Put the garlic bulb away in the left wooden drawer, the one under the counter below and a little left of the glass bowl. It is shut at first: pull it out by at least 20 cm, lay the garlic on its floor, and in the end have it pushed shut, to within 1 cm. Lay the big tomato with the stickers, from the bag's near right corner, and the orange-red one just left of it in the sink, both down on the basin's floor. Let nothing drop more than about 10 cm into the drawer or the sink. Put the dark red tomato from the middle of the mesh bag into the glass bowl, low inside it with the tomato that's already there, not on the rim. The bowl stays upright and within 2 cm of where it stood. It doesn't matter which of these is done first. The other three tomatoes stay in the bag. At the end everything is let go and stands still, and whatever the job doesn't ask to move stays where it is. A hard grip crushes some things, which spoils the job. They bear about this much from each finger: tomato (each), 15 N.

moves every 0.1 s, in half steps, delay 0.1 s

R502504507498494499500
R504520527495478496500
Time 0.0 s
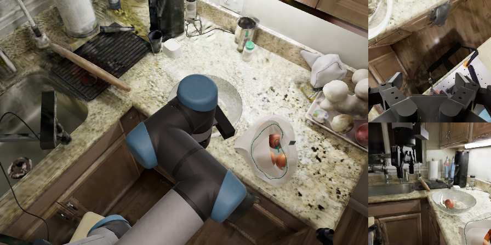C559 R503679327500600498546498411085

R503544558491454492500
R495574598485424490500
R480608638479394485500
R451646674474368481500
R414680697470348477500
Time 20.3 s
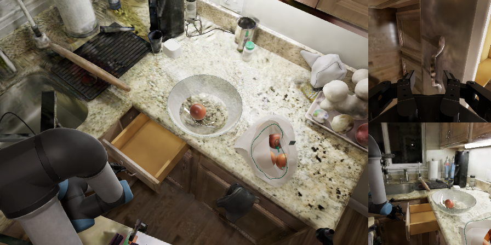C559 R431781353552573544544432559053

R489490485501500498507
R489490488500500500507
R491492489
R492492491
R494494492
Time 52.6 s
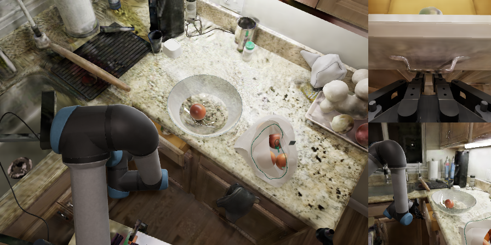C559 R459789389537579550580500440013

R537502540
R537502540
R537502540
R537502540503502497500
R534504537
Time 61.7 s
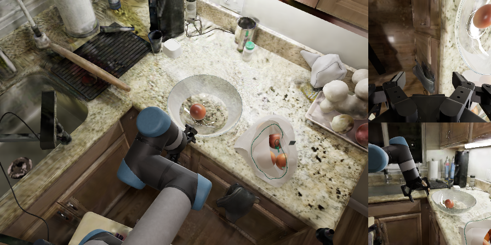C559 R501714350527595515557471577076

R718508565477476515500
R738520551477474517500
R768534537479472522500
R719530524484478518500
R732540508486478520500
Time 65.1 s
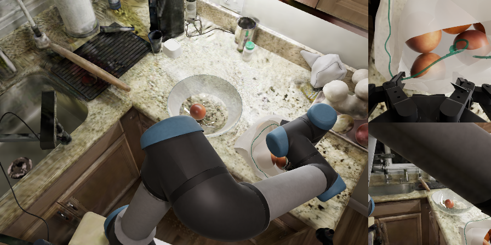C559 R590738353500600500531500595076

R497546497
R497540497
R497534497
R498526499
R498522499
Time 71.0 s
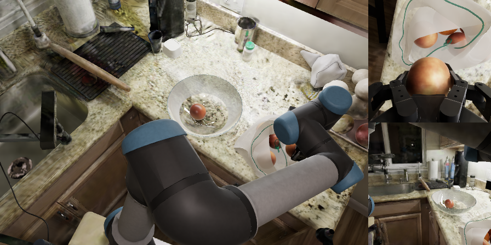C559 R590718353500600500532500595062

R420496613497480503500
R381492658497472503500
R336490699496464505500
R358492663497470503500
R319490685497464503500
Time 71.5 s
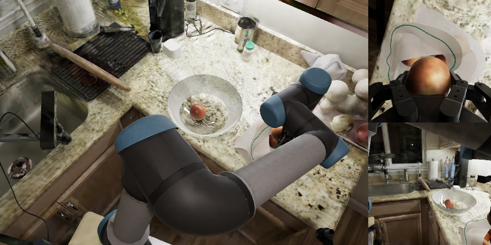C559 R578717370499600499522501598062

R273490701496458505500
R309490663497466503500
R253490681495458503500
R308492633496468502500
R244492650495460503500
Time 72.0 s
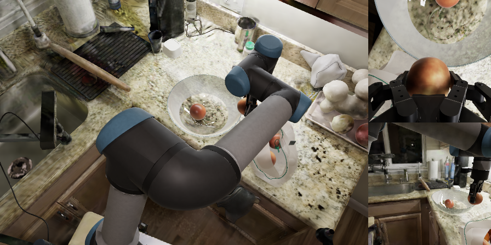C559 R549716396497600497503503600062

R299494610496470502500
R225492625496460502500
R282494593496470502500
R202492600494460500500
R265494573494468500500
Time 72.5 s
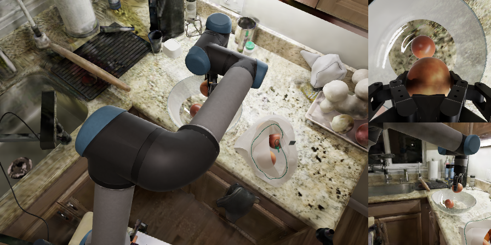C559 R512715416497600494484505599062

R184492572494458500500
R253494549494468500500
R174494540494458500500
R245496525494468500500
R171496506493460499500
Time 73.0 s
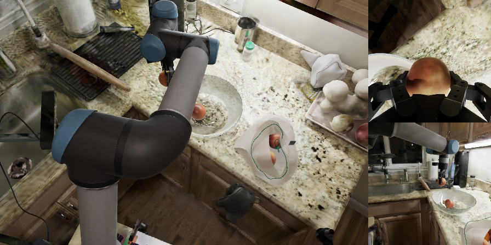C559 R475714425498600491468508594062

R243496499496468499500
R176496473494460498500
R248496472496468499500
R188496444494460498500
R259498450496470499500
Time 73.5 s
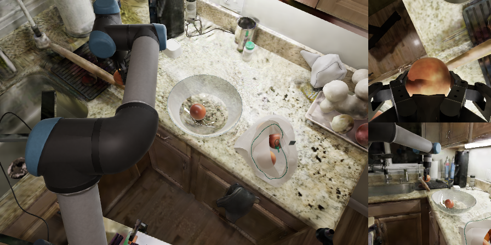C559 R432713425501599488451511586062

R207498418494464498500
R276498430497472497500
R232498398497466497500
R298498417497474497500
R263498387497468497500
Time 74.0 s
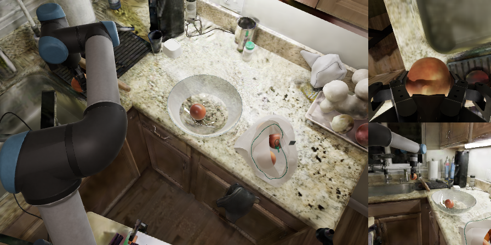C559 R394713415504599486438513577062

R320498409497476497500
R294500385497472497500
R288500367497470497500
R331500390497476497500
R336500384497476497500
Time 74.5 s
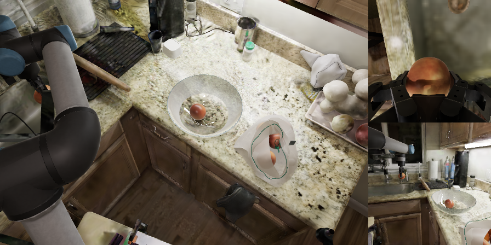C559 R364713400507599486428515567062

R360500393497480497500
R387500411498484499500
R420500434498488499500
R450500457498492499500
R471500475
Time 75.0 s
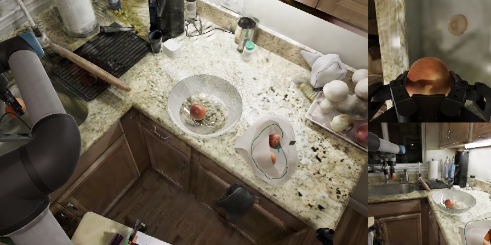C559 R344713385510598486421516560062

R483500486
R489500491
R492500494
R495500493
R498500496
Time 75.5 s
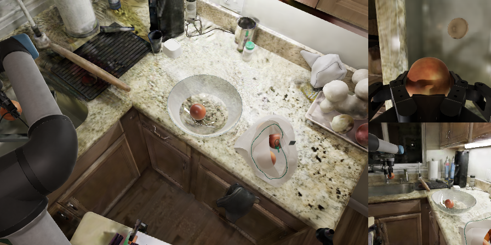C559 R342713384510598485421517559062

hold
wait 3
R498520506
R490576518
R481658531
R476752537
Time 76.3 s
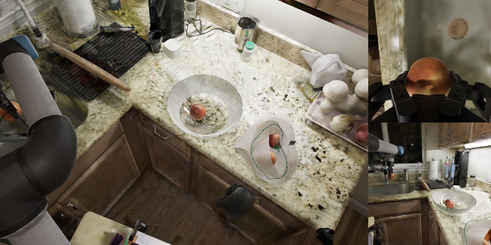C559 R341716384510598485421517558062

R481724531
R484784525
R493716515
R499768504
R503706500
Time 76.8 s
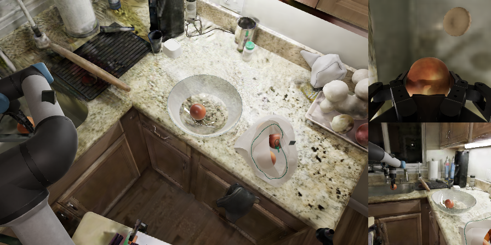C559 R338751389510598485421517558062

R510752488
R519772474
R518722476
R524714468
R523668470
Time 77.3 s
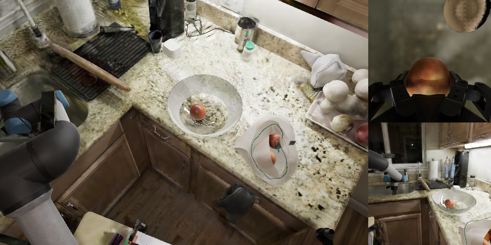C559 R340786387510598485421517558062

R518618476
R513576485
R508542491
R504522495
R504512498
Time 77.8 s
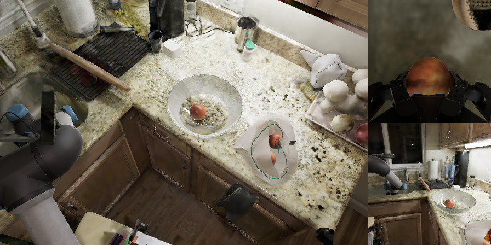C559 R342803384510598485421517558062

R503508500
R503506500
R502504501
hold
hold
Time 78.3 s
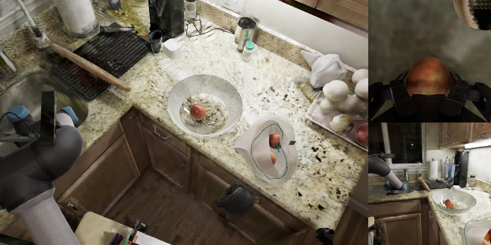C559 R342804383510598485421517558062

hold
hold
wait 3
R500498503502500501510
R502498501502500501510
R502498501502500501510
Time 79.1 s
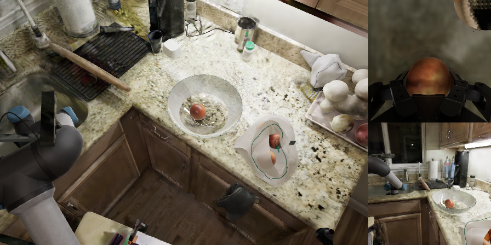C559 R342805383510598485421517558062

R502498501500500500510
hold
hold
hold
hold
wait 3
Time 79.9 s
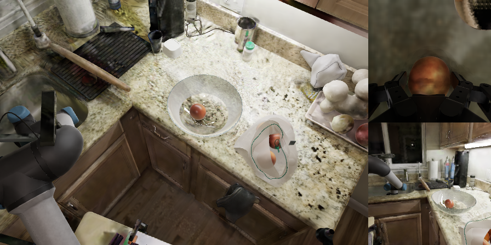C559 R342804384510598485421517558072

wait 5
R497486503
R490446512
R482384524
R475312536
R472240539
R477278530
R483236523
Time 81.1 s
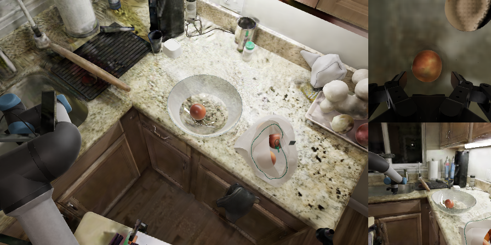C559 R339785388510598485421517558072

R492202509
R497256503
R505224491
R508298488
R515274476
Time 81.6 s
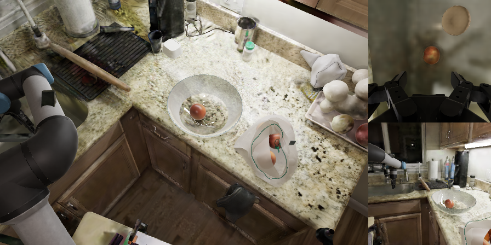C559 R338746390510598485421517558072

R521266466
R527270460
R525306461
R519364472
R511418481
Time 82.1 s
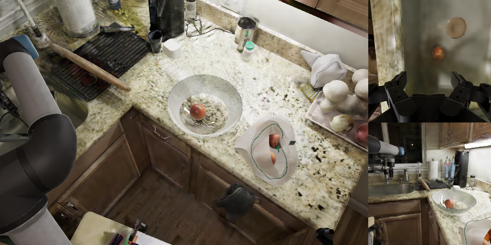C559 R341713385510598485421517558072

R506458490
R502480494
R501492496
hold
hold
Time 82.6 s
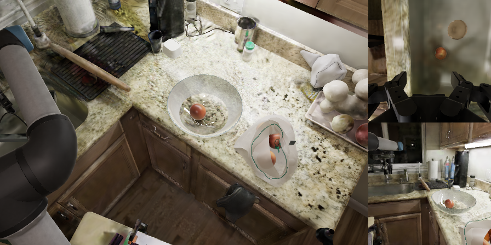C559 R342705384510598485421517558072

hold
hold
R498504499
R500504500
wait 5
R506502508
R531504529502504501500
R567506563502508504500
R620510602502514507500
R677512641502520510500
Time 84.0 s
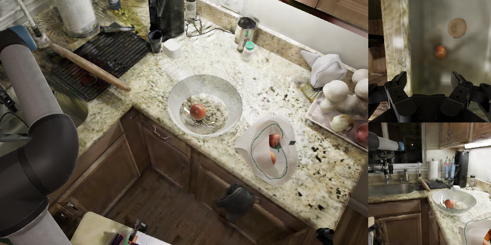C559 R345706386509598486421516559072

R738516671502526513500
R701512640502522513500
R746516649504526514500
R687510607504520511500
R747514621505524512500
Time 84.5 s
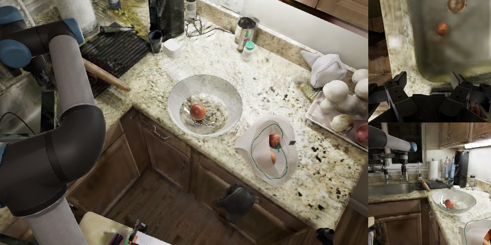C559 R377709410501599486428511569072

R694510589505518510500
R765514602507524511500
R712510575506520508500
R787514582509526511500
R726510559508520506500
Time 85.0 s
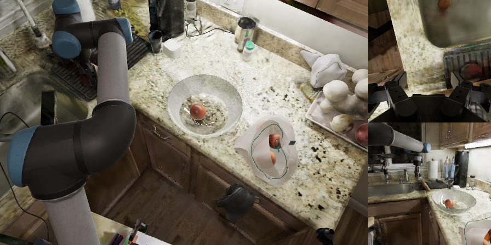C559 R407711423495599489435506576072

R804516557511526509500
R740512539509522508500
R816516527513528509500
R748512514510522506500
R819516496515528507500
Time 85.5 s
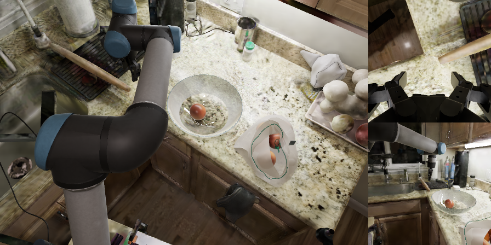C559 R447714431490599494444499583072

R747512490510522506500
R815518464515528505500
R744512466512522505500
R805516435516528503500
R735512443512522502500
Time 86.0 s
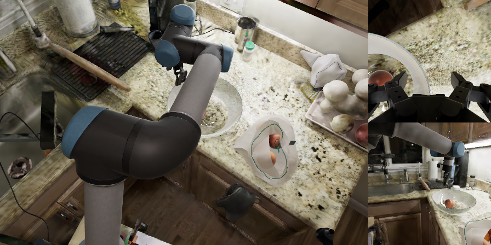C559 R488716429487599502455492589072

R788516409514526502500
R720512424513520500500
R763516388514526499500
R701512409511520499500
R738514372514526496500
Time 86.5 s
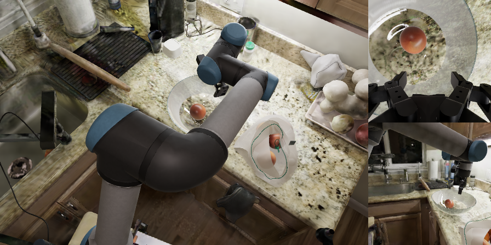C559 R530719416487599511467485593072

R679510398510520498500
R708512364514524496500
R721514336515526495500
R679512364512520495500
R681512347512522495500
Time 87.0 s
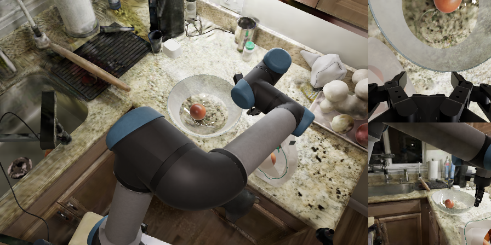C559 R557721399490598518477480595072

R668512343511522493500
R655512343511520493500
R633510356508518494500
R600506386507514495500
R565502424504510495500
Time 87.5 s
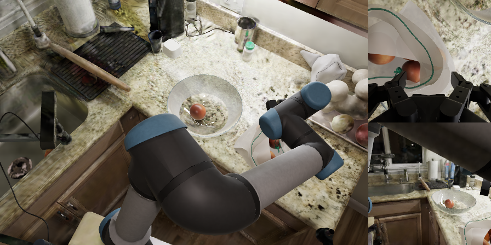C559 R583724375495597524487475596072

R539500454503506497500
R521498476
R512498486
R506498492
R505498494
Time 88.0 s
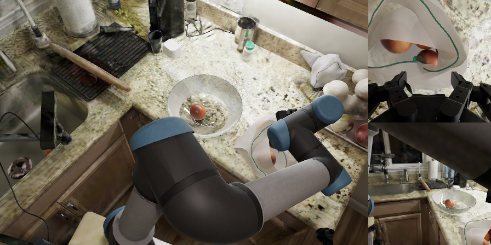C559 R587724370497597525489475596072

R504498495
R503498497
hold
hold
hold
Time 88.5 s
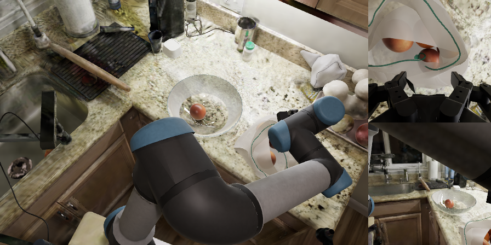C559 R588724369497597526489474596072

hold
R499512504
R498524509
R497534510
R495544512
R494550513
R491552516
R491554516
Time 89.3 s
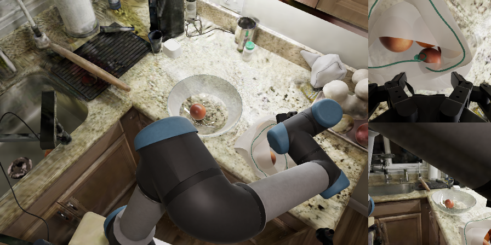C559 R588728370498597526490474596072

R490554518
R490556518
R492556519
R492556519
R492556519
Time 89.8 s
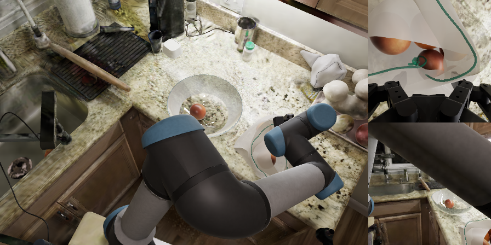C559 R588735371498597526490474596072

R489556519
R489556519
R489554519
R490548518
R491542516
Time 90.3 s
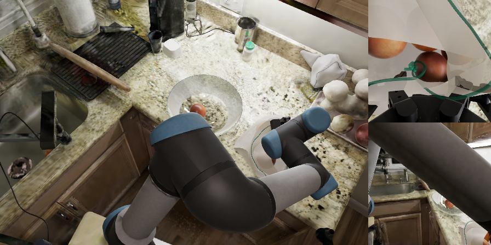C559 R588743374498597526490474596072

R491534513
R491528511
R491520508
R491516508
R489512507
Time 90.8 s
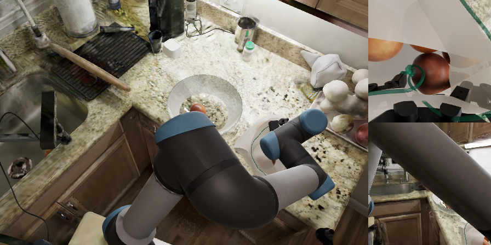C559 R588746374498597526490474596072

R489510507
R490508505499498502488
R492508506499498502488
R493506505499498502488
R497504503
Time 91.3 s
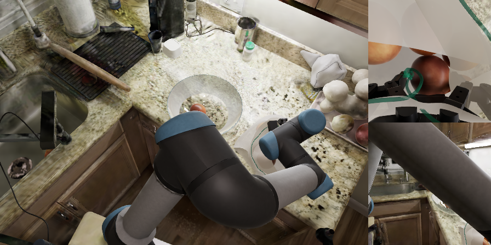C559 R587747375497597526489474596067

hold
hold
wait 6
R501486496
R502474494
R502464491
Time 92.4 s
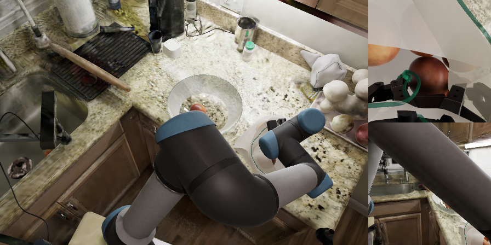C559 R586747375496597525489475596060

R505454488
R506448487
R507444485
R509444484
R509444484
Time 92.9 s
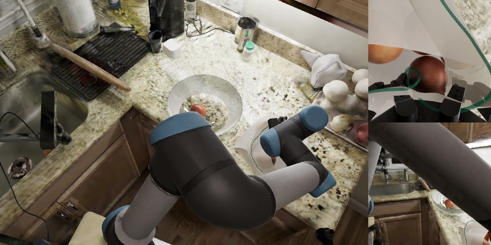C559 R586742374496597525489475596060

R509442484
R509442487
R508442488
R509440489
R508440491
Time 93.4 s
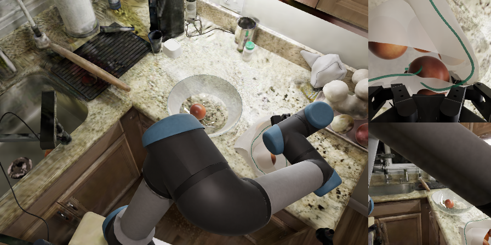C559 R586735373496597525489475596060

R508440491
R508450491
R509462492
R508474494
R508482494
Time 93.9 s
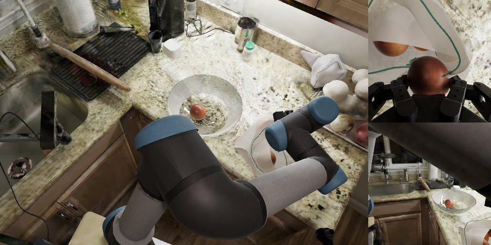C559 R586729372496597525489475596060

R507488495
R507490495
R507490495
R505494497
R504496498
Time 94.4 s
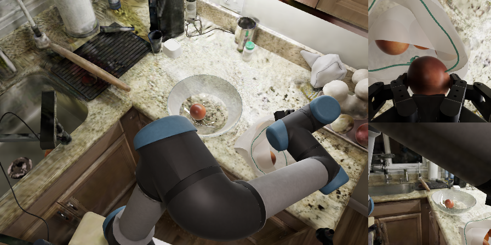C559 R587727372496597525489475596060

hold
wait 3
R491500508
R468492528496504502500
R435482558490510505500
R392468589484516507500
